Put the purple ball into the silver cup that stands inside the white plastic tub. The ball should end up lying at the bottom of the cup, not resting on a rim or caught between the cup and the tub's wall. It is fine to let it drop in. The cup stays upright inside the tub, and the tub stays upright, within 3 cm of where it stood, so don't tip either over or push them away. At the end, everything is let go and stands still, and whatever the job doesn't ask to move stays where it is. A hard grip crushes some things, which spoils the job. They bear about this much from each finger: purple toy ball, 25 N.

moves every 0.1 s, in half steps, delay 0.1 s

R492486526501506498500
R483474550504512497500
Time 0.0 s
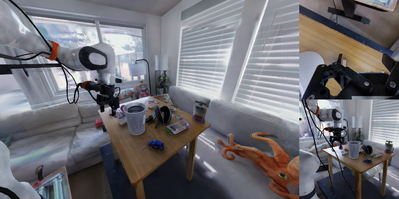C522 R440567369491598483413501550088e388473280

R483468580506520494500
R485466600507526495500
R492472608507530495500
R505482613509532496493
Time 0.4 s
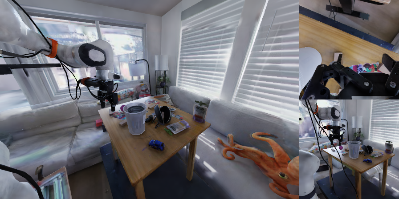C522 R439563378493599486418503557088e389473282

R515490616509536496493
R516496606509534496495
R524502605509534496500
R529504604509536496500
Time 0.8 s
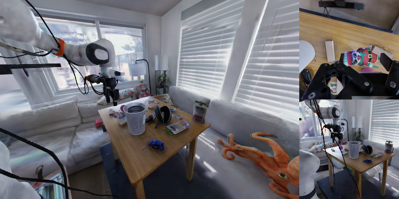C522 R440561392495599491427503569081e394473290

R533504597507532495500
R537508594508530493493
R538510588507528492493
R538510579505524491495
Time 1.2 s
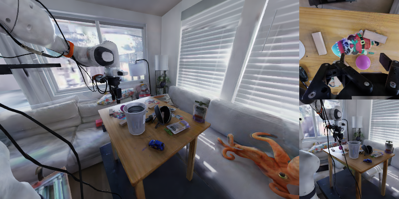C522 R443562404496600496439500579077e399474298

R535510568504522493500
R530506556503516495500
R526508544503514495500
R522510538501510494500
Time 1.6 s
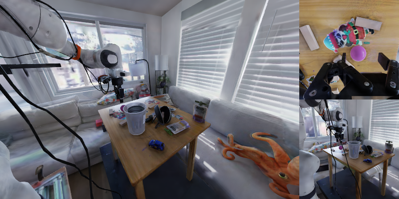C522 R446564413497600499447500585074e403475304

R519510531501508494500
R517510528501508494500
R516510525502506497500
R517510523502506497500
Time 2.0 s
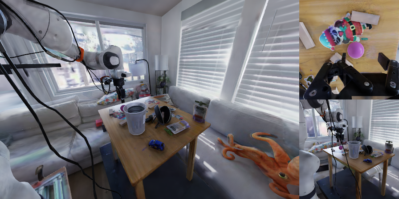C522 R448566416498600499450500586074e405476307

R517510523500506496500
R516506520500506496500
R514502517500504496500
R511500513
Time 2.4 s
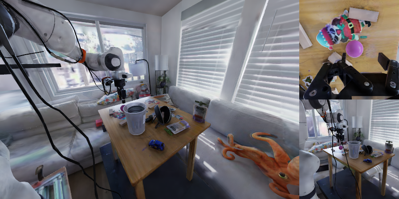C522 R448568418498600499451500587074e407476308

R509498512
R508496509
R508496509
R507498508
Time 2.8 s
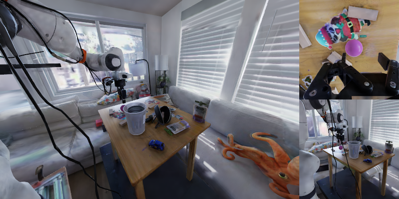C522 R449568419499600499452500588074e407477309

R506500506
R505500503
R504500500
hold
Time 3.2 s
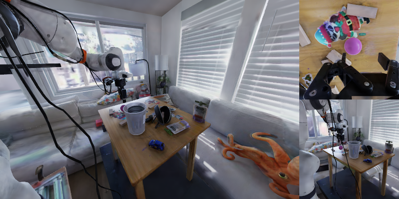C522 R450568420500600500452500588074e407477309

hold
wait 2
R498504483500506500500
R500506468500512500500
R499522465500520500500
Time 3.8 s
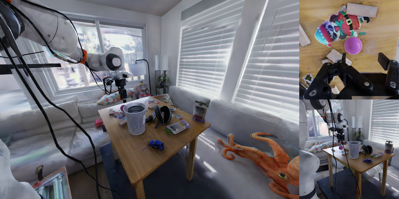C522 R450568420500600500453500588074e408477310

R497536464500524500500
R493546471503520499500
R493546475503514499500
R494542478501508498500
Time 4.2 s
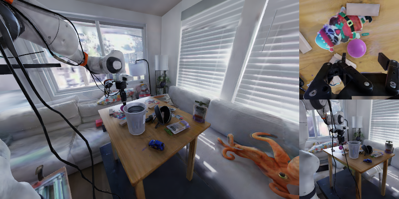C522 R451573418500600499462500592074e408477309

R495534481
R495528484
R498520487
R498520487
